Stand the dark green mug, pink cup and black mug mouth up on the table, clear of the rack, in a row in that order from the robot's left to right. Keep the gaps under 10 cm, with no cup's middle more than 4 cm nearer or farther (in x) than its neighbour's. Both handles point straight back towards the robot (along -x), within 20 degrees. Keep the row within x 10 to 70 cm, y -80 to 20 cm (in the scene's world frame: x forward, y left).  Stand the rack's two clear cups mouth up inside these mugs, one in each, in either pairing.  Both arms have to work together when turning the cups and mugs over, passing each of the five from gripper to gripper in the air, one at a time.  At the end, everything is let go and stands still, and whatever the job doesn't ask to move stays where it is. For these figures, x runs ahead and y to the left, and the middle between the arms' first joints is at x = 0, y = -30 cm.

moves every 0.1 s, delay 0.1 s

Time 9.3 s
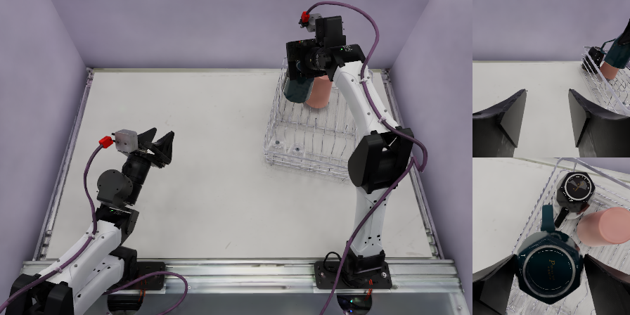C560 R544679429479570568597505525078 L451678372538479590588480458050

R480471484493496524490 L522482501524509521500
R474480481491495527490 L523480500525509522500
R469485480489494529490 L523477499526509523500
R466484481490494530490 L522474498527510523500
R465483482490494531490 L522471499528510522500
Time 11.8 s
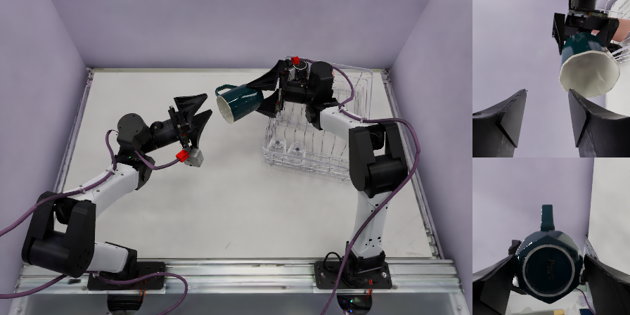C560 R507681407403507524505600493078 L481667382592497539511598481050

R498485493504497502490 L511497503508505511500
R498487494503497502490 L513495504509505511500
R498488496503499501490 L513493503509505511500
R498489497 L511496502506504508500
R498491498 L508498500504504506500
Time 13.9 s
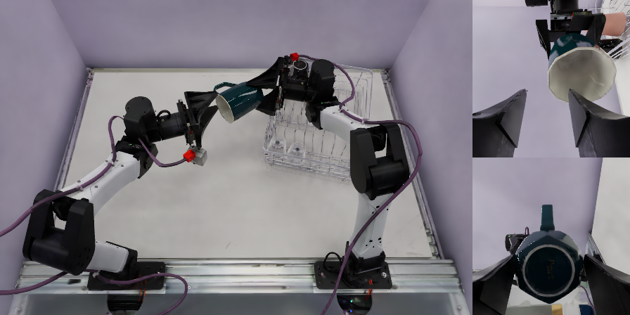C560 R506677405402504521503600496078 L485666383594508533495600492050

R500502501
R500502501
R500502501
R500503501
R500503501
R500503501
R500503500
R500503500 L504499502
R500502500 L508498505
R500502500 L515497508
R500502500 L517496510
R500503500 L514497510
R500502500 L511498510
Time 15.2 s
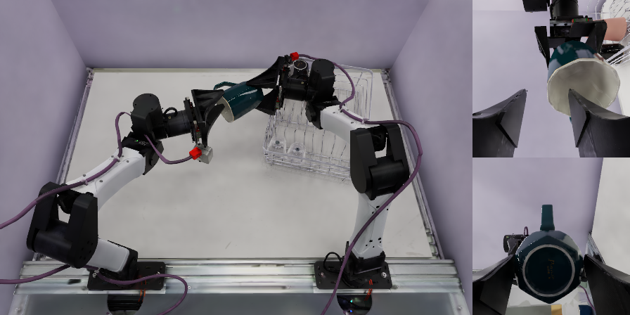C560 R506677405402504521503600497078 L490666385595508531494600492050

R500502500 L508499509
R500502500 L508498508
R500502500 L508498507
R500502500 L506497506
R500502500 L506497506
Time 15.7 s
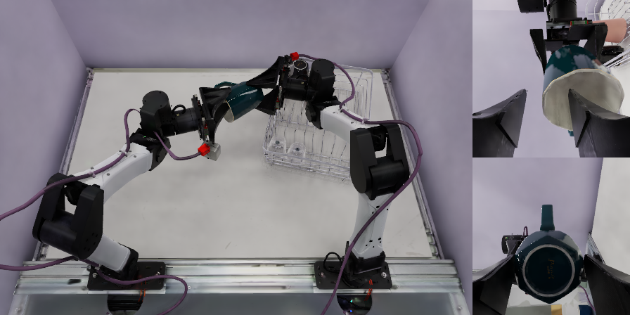C560 R506677405402504521503600497078 L495667387594509531494599491050

R500502500 L505498506
R501502500 L505497505
L503496504
L501494502
L500493502
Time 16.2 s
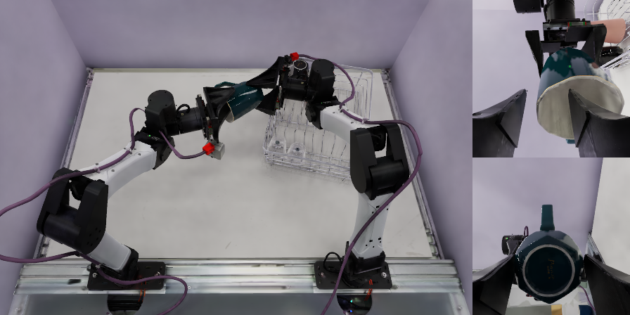C560 R506677405402504521503600497078 L496668388594509532493599490050

L500494501
L500494501
L500495501
L499496501
L499497500
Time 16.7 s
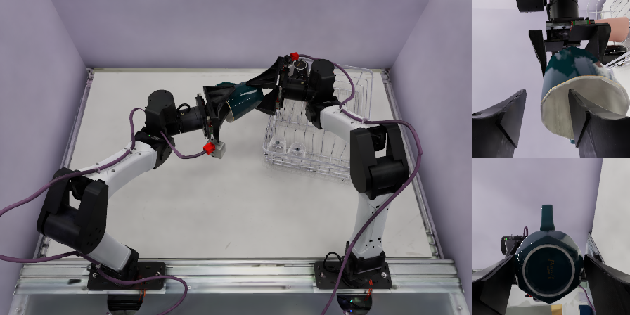C560 R506677405402504521503600497078 L496667389594508533494599492050

hold
hold
hold
L500500500500500500460
L500500500500500500460
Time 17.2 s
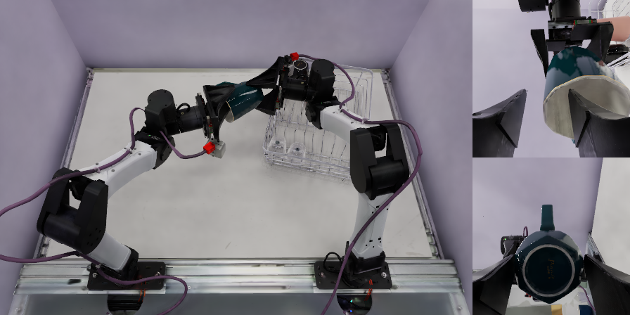C560 R506677405402504521503600497078 L496667389594508533494600493045

L500500500500500500460
L500500500500500500487
L500499500500500500494
L500499500500500500495
L500499500500501500495
L500499500
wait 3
R500501500501500500514
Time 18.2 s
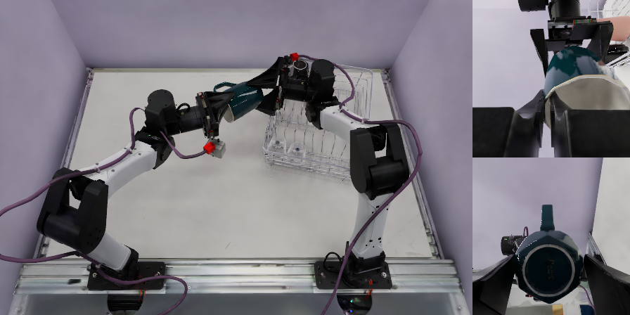C560 R506677405402504521503600496078 L496667389594508533494600492005

R500501500501500500511
R500501500501500500511
R500501500 L500497499
L500496498
L500496498
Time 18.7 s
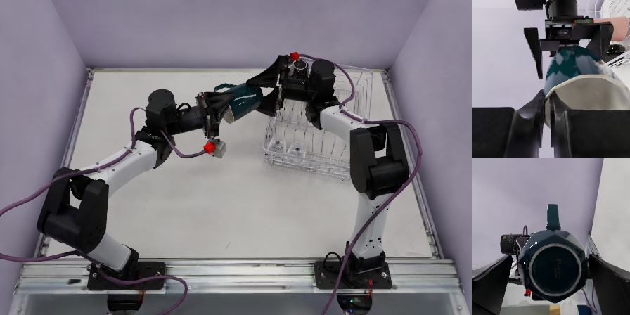C560 R506677405402503521503600498088 L496668389594509533494599491005

L500496498
L500497498
L500497498
R512501508 L500497498
R525502516499500498500 L500497498
R534502522500501497500 L500497498
R541503528502503492500 L489498501498493503495
R541504527504504488500 L478499504496485506495
R526505516502501489500 L478499504496485506495
R522510514503502485500 L471495505496481507495
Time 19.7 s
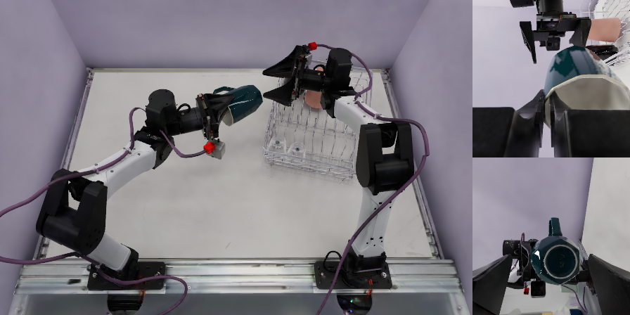C560 R520675414404508527509600503088 L495669389593513535492599486005

R523517513502503482500 L466497506496479509495
R528518518504505478500 L459503509492475511495
R533518521505508475500 L455504510491473512495
R538520522506509474500 L452503512491472511495
R538523521505510473500 L451500513491471511495
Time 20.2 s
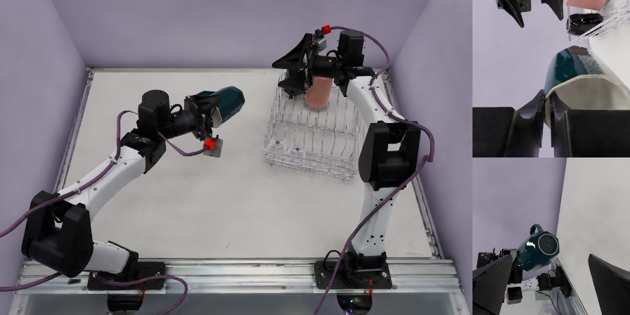C560 R529674422410524535530594513088 L485671389582527551486595473005

R536524519504509473500 L450497512491471510495
R536523519504509473500 L449496511490471509495
R537520520505509473500 L449496509489471508495
R538519520506510473500 L448497508488470507495
R540517521507510473500 L448499507488470505495
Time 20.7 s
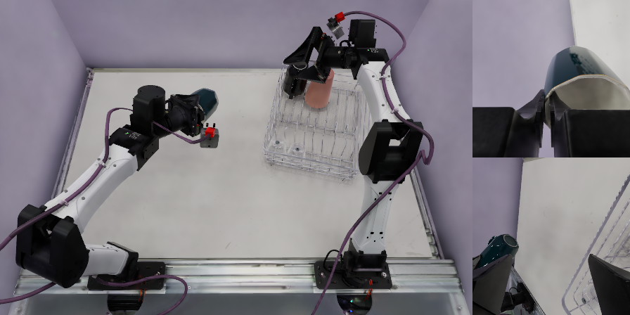C560 R541677431425544550559579518088 L471673392560544567485588456005

R540516521507510473500 L448500505488470504495
R540514523508510473500 L447502505487470503495
R541513523508510473500 L448502504486470503495
R541513523508510473500 L449504504486470502495
R542511524509511473500 L450509504485471502495
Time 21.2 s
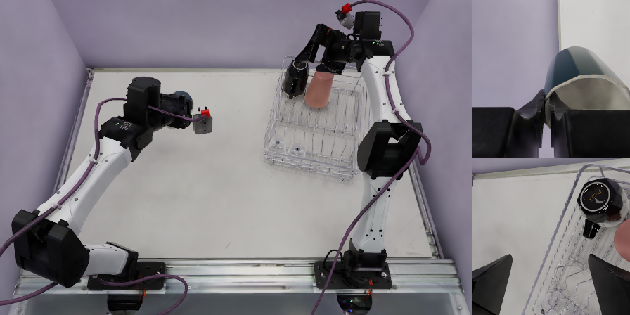C560 R553679439447557563582555519088 L456673394537557573497580440005

R540513522509511474500 L451517501483471501495
R537514521510511474500 L451519499482471501495
R531516519511511474500 L452518497483470500495
R524518516512510473500 L453517496483470499495
R520509513515510473500 L453517495484470498495
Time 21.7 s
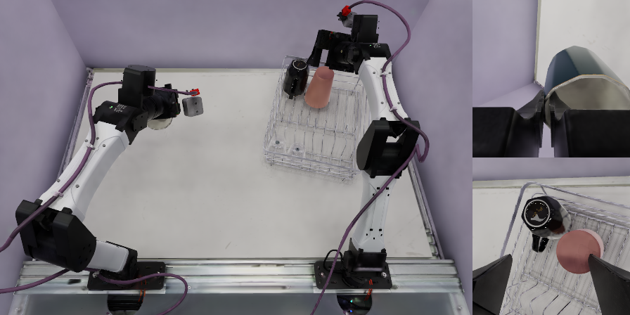C560 R566692445477566572597524509088 L441678394515571569520566428005

R513493514519509473500 L453518493484470497495
R500500500500500500500 L500500500500500500495
R500500500500500500500 L500500500500500500495
R495482502500498507500 L506497500502504501495
R499487501501500504500
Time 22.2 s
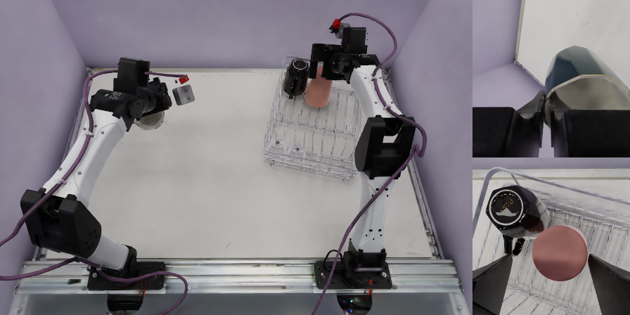C560 R566697446484566573599515509088 L436680395509576565532559426005

R499496498499500504500 L497499498
R499496498499500503500 L496498499
R499496498499500503500 L496499499
R499496498499501503500 L496499499
R499496499499501503500 L496499498
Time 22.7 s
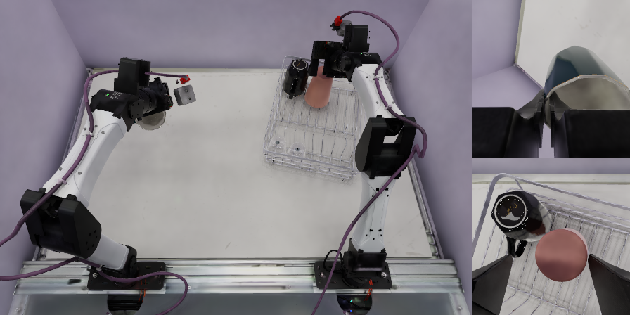C560 R566696446482566573598516510088 L436680395510576564531559426005

R499496500 L497499498
R499495501 L497499499
R500498501 L498499499
L498501499
R501502500 L499502499
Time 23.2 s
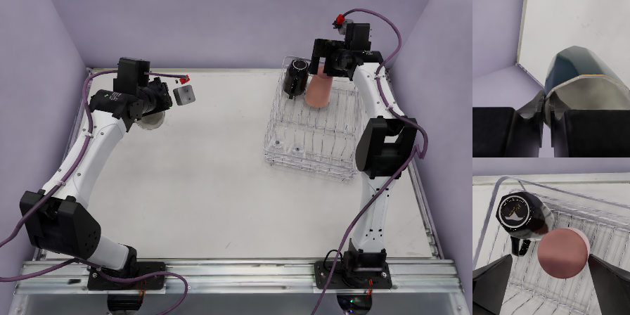C560 R566694446481566573598518509088 L436679395510575565531560426005

R501502500 L499502499
R500502500
R500502500
hold
R501500501502500498500 L489504496497493500495
R502498503503501496500 L477508493494486501495
R503496504505502494500 L469512490490480499495
R504494505506503493500 L463516488487476498495
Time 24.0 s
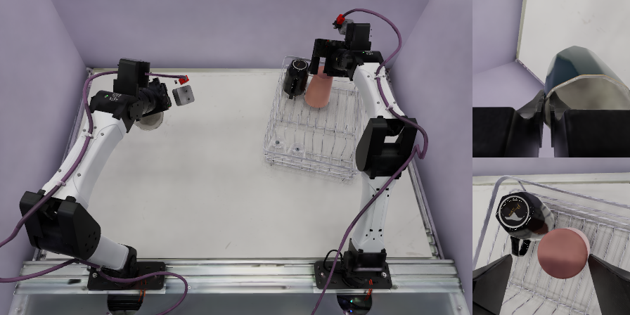C560 R566694446482565573598518508088 L434680394506576565533560427005

R505492505507503492500 L462518489485474495495
R505487505508503491500 L465519492485474493495
R504482505510502490500 L470520493486475491495
R502478505511502490500 L472522491485475490495
R500474505512501490500 L474523489485475489495
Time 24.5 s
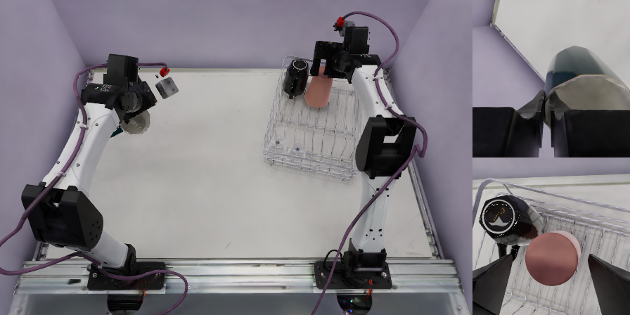C560 R569697447489565575599512504088 L422684391494583556555549433005

R500468505513501490500 L475523489486474488495
R500466504512501492500 L477525488486474487495
R499468503510501494500 L479526486486475486495
R499472501508500495500 L483527486487475485495
R498476500507500496500 L485528486488476484495
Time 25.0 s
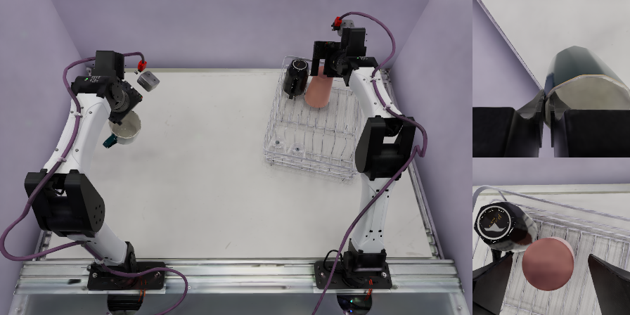C560 R570695449494561579600506503088 L411692389489589544579534449005

R497476500507499496500 L488529485489476483495
R497476500507499497500 L490530485489476482495
R496478499506499497500 L492533484489476482495
R497483500505500498500 L495537483488476481495
R499492500 L498539483488477481495
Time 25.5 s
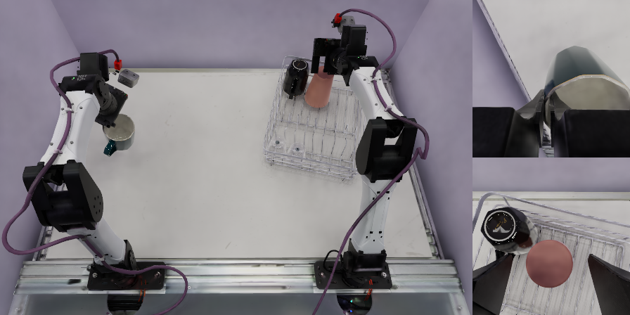C560 R568688448495556582600503504088 L405697387492592539594520472005

R501503500 L501540482489479481495
R502510500 L503538483490482483495
R501510499 L505530487491487486495
R501508500 L506526490492489488495
R501507500 L506524491493490488495
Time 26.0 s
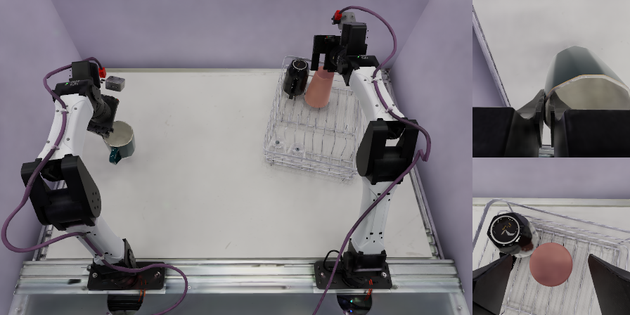C560 R568687448496555583600502504088 L403704384496594535599509488005

R501507500 L505526490492490488495
R501507500 L504528488491489488495
R501507500 L505527488491490488495
R501507500 L506527488492490488495
R501507500 L507524489492492489495
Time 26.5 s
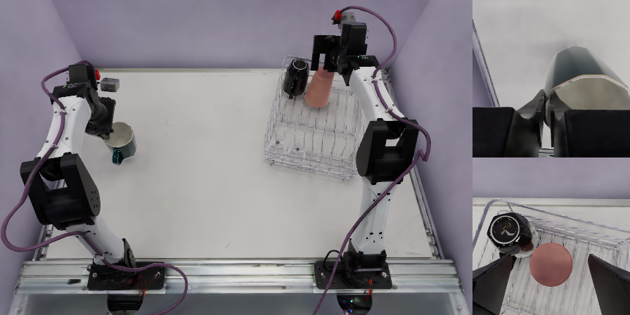C560 R568687448496555583600502504088 L403707383498594535600503497005

R501507500 L507521489492494490495
R500506500 L507517491492496492495
R500506500 L508517491492497492495
R499505500 L507517490492497492495
R500502500 L507517490492497492495
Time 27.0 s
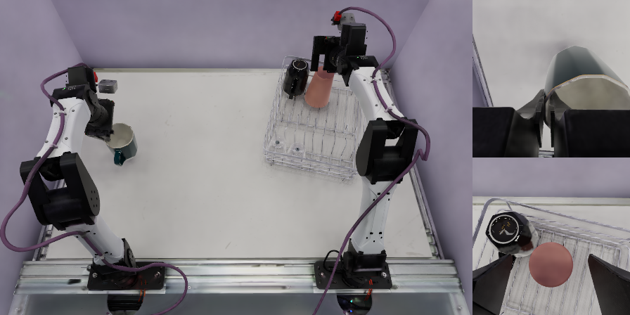C560 R568689448496556583600502504088 L403708383499594535600500501005

L507515490492498493495
R500498500 L506511490493499495495
R499498500 L505505490495500497495
R499497500 L503501493497500498495
R499497500 L501499495
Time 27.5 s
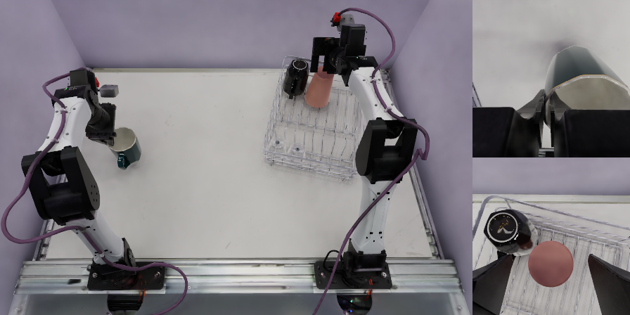C560 R568690448496557582600502504088 L404713381505595529600494503005

R500497500 L500499498
R500497500
R500497500 L499498500
R500497500 L499498501
R500498500 L499498501
R500498500 L499498501
R500498500 L499498501
R500498500 L499498501
R500498500 L499498501
R500498500 L499498501
R500498500 L499498501
R500498500
R500498500
R500498500
R499508501499499499494 L502507502
R499518502498499497494 L504516503501501500495
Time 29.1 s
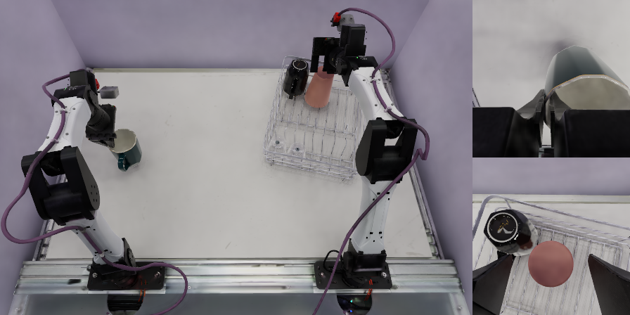C560 R568690448496557582600502504087 L405713380505596528600493503005

R499526502496499497495 L504519503
R500532502495499497500 L504519503
R500534502495499497500 L503514505
R500535501494499497500 L503511506
R500531501495499497500 L503510505
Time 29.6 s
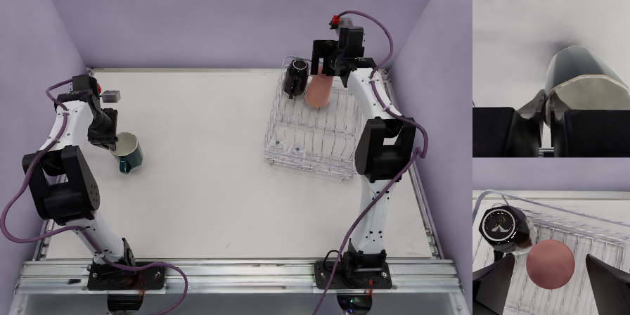C560 R568694448496559581600502504083 L405716380505596528600493503005

R500527502496499497500 L503510504
R500525501496499497500 L503510503
R500523501497499497500 L504509503
R500524501496499497500 L504511502
R500524501496499497500 L504512502
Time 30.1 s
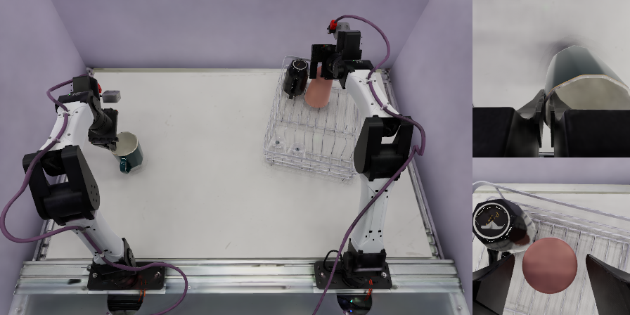C560 R568698448496561579600502504083 L405717381505596529600494503005

R500524501496499497500 L504512502
R500521501497499497500 L504511503
R500517501498499497500 L503509503
R500515501498499498500 L503509503
R500514501498499498500 L504509502
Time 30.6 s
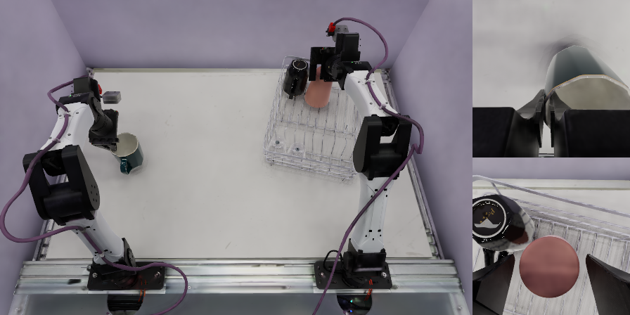C560 R568701448496563578600502504083 L405718381505596529600494503005

R500514501498499498500 L504509502
R500514501498499498500 L503508502
R500513501 L502506502
R500510500 L501504502
R499505500 L502502501
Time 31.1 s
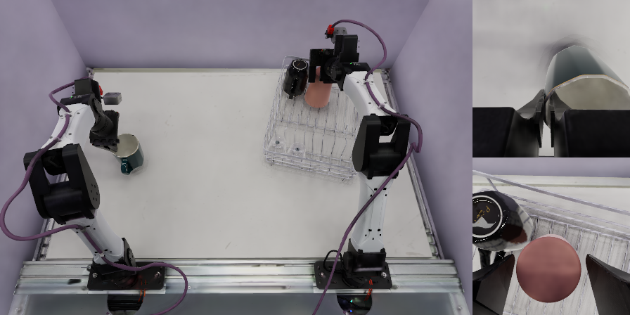C560 R568704449496564577600501505083 L405720381505596529600494503005

L502501499
R499498501 L502500499
R499498501
R498498500
R499498500
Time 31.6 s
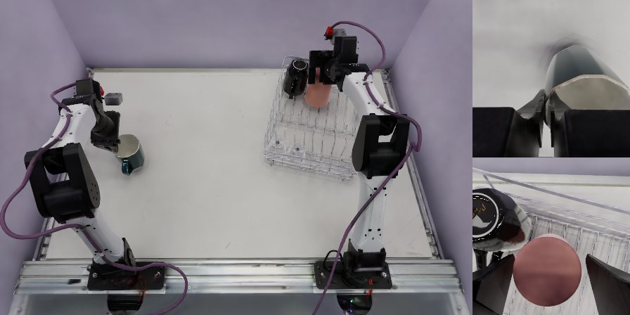C560 R569705449496564577600500505083 L405721381505596529600494503005

hold
hold
hold
L500501500
L500503500
L500505500
L500507500
L500508500
L500500500
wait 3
R500499500500500500460 L500500500500500500540
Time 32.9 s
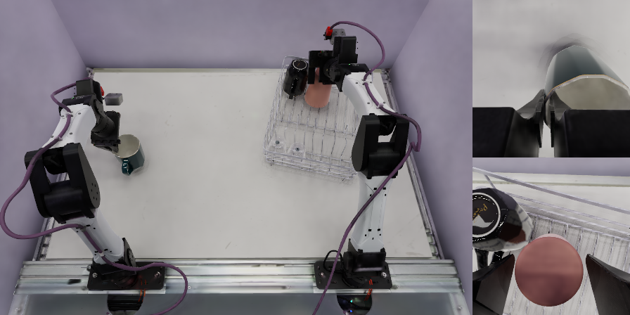C560 R568705449496564577600500505083 L405721381505596529600493503005

R500499500500500500460 L500500500500500500540
R500499500500500500460 L500500500500500500540
R500499500500500500460 L500500500500500500508
R500499500500500500460
R500499500500500500460
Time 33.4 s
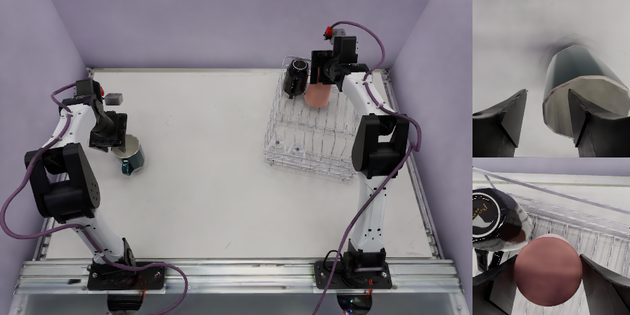C560 R568705449496564577600500505067 L405721381505596529600493503049

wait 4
R500496499 L500485500
R500493498 L500470500
R500492498 L500463500
R500479494 L504452501501499498500
R500466490 L508449497501499496500
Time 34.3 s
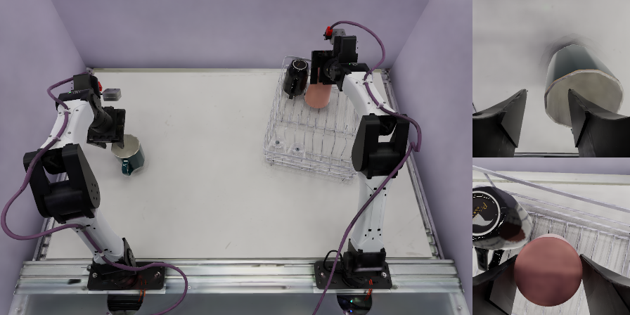C560 R568704448496565576600500505067 L405715382505595529600493503049

R501453485 L515454493501498493500
R501440483503500501490 L519460492501497491500
R501428480505500501490 L522466491501497489500
R500435485506500501490 L517474492501497491500
R501437482506500502490 L518474495502497490500
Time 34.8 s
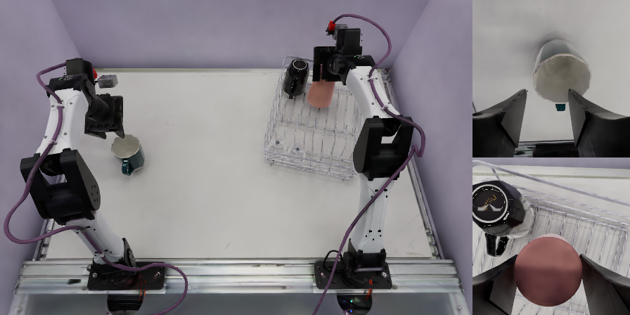C560 R569693444496567574600500505067 L410703383513594531599484505049

R501443478503499503490 L521474495503496489500
R501445473501499504490 L524471497505496487500
R501452478502499503490 L520473498505496490500
R497449474502498506490 L524470498506496488500
R495448471501498509490 L528467499506495486500
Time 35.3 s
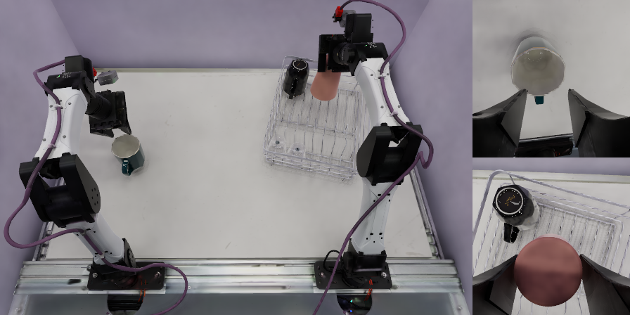C560 R568681439495567574600501506067 L416699382522592534596474509049

R495454474501498509490 L525470499506496487500
R488461475499497514490 L529466500507495484500
R480470475497496519490 L532465500508494482500
R471477475495495524490 L537465500508493480500
R465482476493494527490 L541466501509493478500
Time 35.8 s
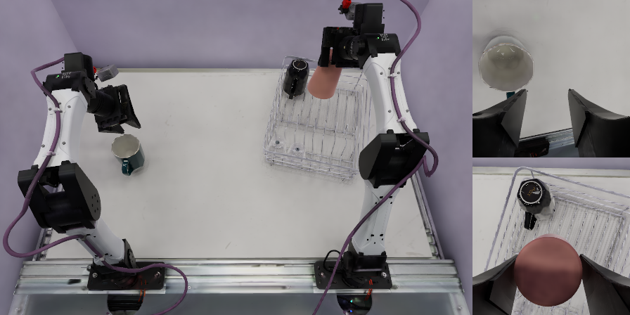C560 R564672432484568571599513510067 L426691382534585540590458513049

R462484476493493529490 L542472501509493477500
R461482477493492530490 L541478501508493476500
R460481478493492530490 L540481503508493476500
R460484476492492531490 L540479505509492477500
R459488475491492531490 L540477507510492477500
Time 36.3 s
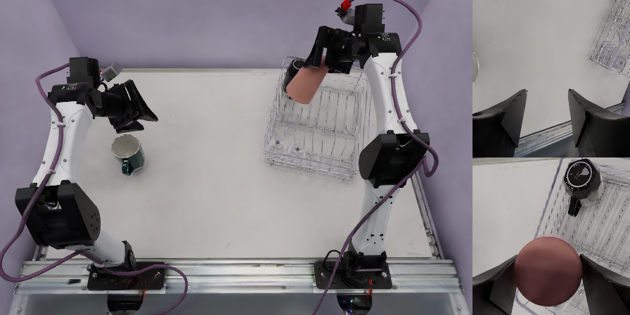C560 R553671427459567562590542514067 L440684382549572550575436517049

R458489475491491531490 L540475507510492477500
R457484478494491531490 L538474508511492476500
R457480480496491532490 L537474509511492476500
R456479479497491532490 L537474509511492476500
R454477479497490532490 L537472510511492476500
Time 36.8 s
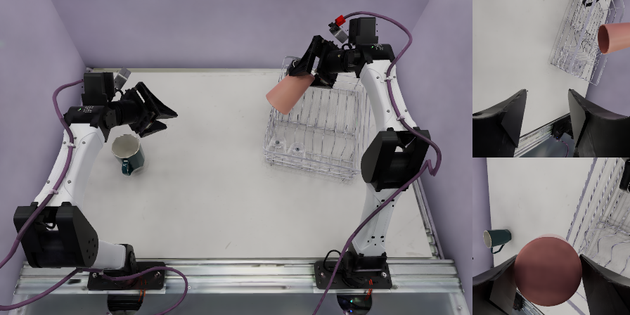C560 R542677421436559549571570508067 L455680381560554559555419518049

R453477479498489532490 L537470510512492476500
R453476479498489533490 L536469510512491476500
R455477478497489533490 L534469511512490477500
R457476478497489533490 L532468512512489477500
R469472483501491525490 L519472513511490483500
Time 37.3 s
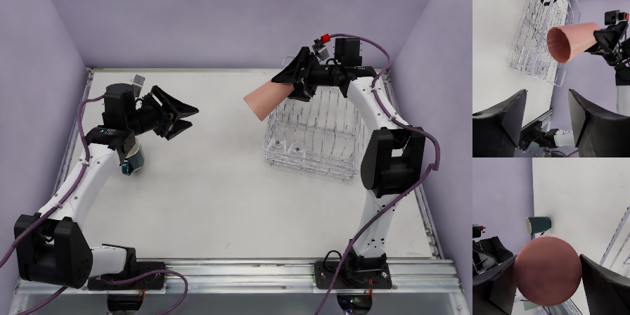C560 R527681416417540538544590503067 L471675381567533566531406515049

R472470483502491523490 L515473513511490484500
R476469483503492521490 L512473513511490485500
R477475481501492521490 L514476510510490486500
R482479482501493516490 L511479507509492489500
R484478483502493514490 L507480508508492490500
